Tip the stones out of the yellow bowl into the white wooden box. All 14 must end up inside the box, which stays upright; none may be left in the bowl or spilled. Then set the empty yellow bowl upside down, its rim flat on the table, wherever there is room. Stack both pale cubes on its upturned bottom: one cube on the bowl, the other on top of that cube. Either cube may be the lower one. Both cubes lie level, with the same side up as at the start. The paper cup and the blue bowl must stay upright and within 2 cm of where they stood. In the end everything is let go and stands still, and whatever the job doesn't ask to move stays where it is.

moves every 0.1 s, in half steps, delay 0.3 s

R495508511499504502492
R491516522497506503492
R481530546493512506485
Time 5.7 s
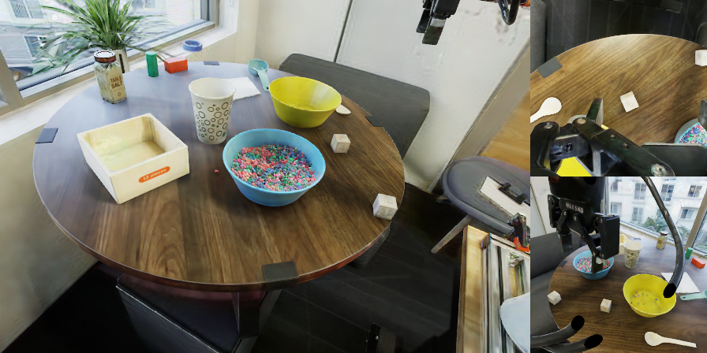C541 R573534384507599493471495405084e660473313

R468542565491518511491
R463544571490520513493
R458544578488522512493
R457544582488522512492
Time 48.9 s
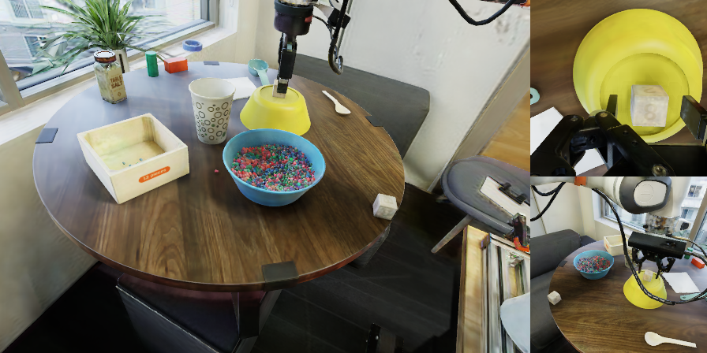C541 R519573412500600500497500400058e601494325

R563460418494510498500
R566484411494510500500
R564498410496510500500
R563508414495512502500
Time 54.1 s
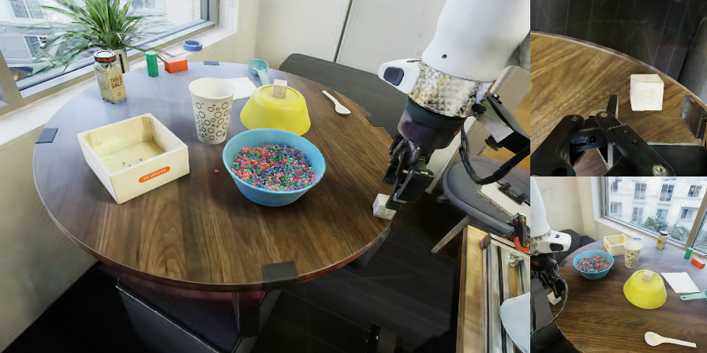C541 R565583341501600500479500402058e677478331

R503514499
R503530497499496502500
R502542496
R502552496
R496548498
R496540500
R494528500503496503490
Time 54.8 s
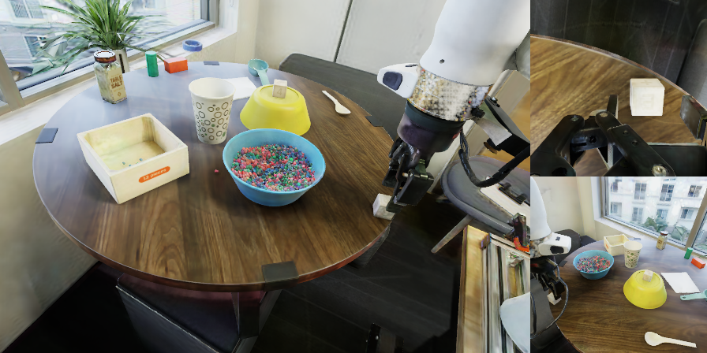C541 R566585341502600499479499402058e677478332

R494520500502496505490
R494516500502496505460
R493514501502498505460
R493514501502498505460
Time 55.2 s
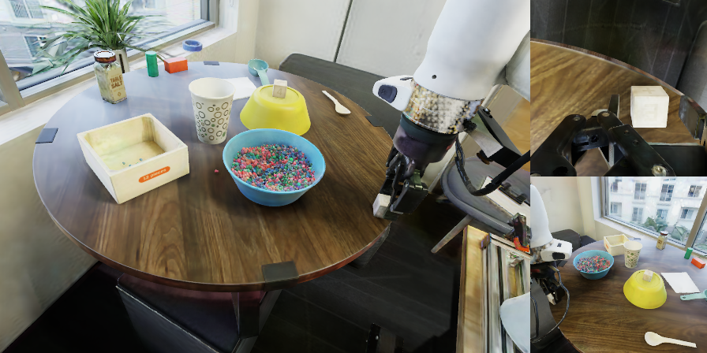C541 R566589340502600499480499402051e675478331

R493514501502498505463
R497514501503498503470
R499514502501498503470
R501514503502498501470
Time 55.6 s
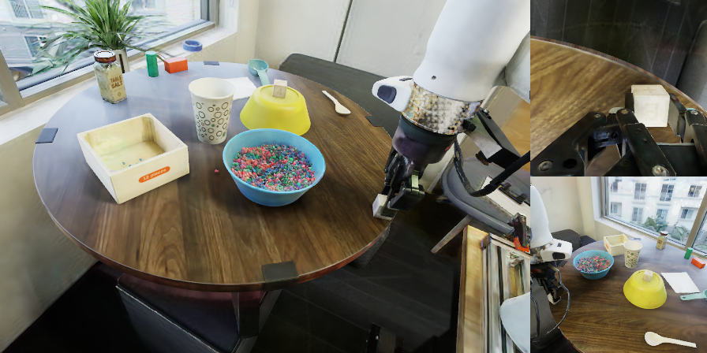C541 R566589340501600499480499402030e674477331

R504514502
R504514502
R504514502
R504514502
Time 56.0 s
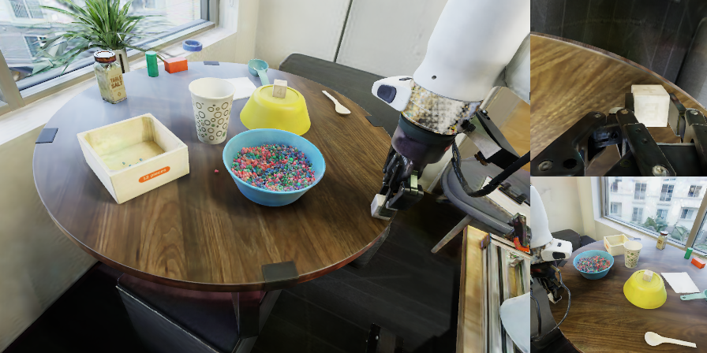C541 R565589340500600499481499402030e674477331

R503506503
R503496503
R495466517
R485434531
R466410560502496501490
R454396583501494498490
R451408590
R451428590500496496490
R452446582500496494490
R450458577501496492490
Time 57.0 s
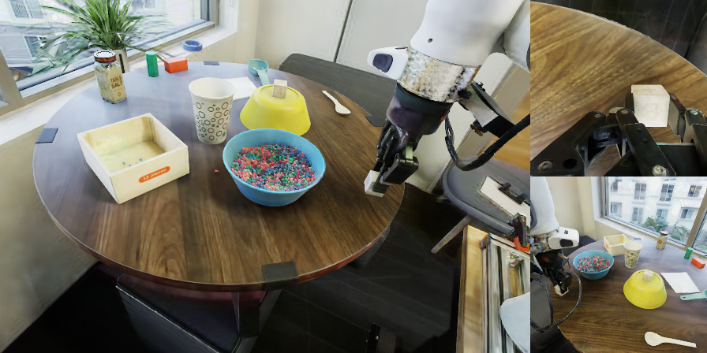C541 R560579348497600500483500401030e674477331

R447460575499494491490
R445460574499494491490
R444460576499494491490
R441462577501496492490
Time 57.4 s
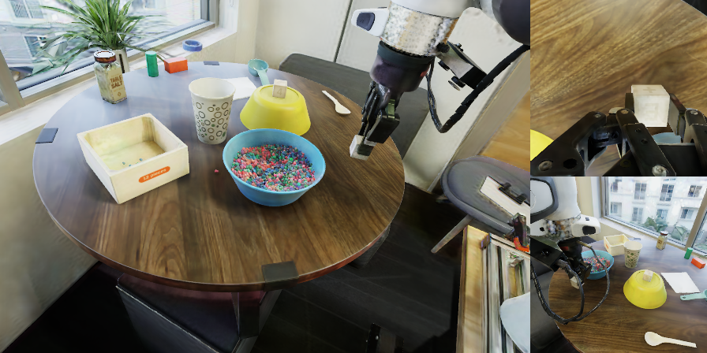C541 R553572361496600500485499401030e667476331

R441462577501496492490
R441464577501494492490
R441464577501494492490
R441464577501494492490
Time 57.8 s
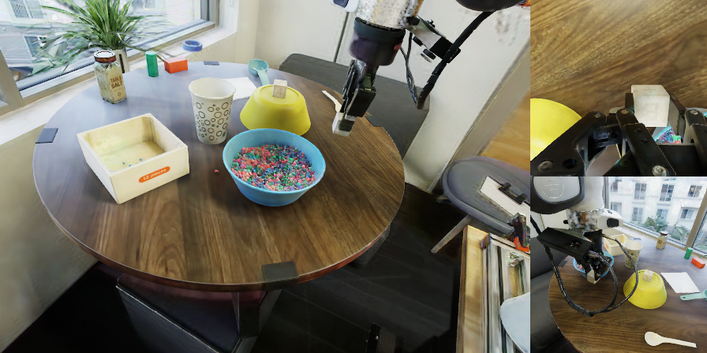C541 R545568372497600500488499401030e655475328

R440466576501494492490
R439468578501494492490
R440470581501494492490
R439474583501494492490
